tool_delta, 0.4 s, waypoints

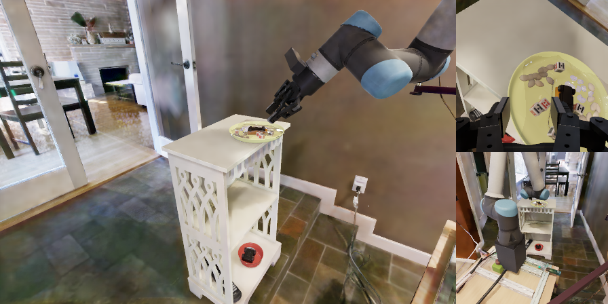R 125 176 640, -62 73 28, 4 -33 94, 40. Camera 278, -2 42 91, 100 4 0

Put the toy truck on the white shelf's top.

R467550541505540533501
